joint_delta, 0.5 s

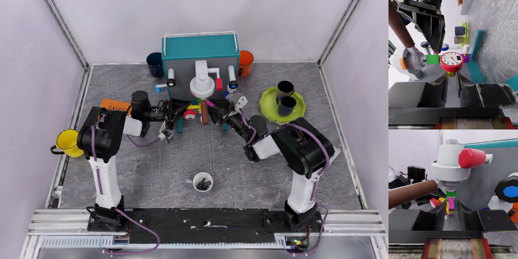R joints 29 109 36 87 -19 2, 380 -22 179, 64 73 24, 75 -66 3, 30. L joints -12 118 52 52 76 105, 402 59 131, 2 -100 -5, 2 5 -100, 20. Camera -162 11 952, 49 3 -87, 1 -100 -2

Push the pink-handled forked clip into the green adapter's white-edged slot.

R501500501490502505501 L500503500498499500480
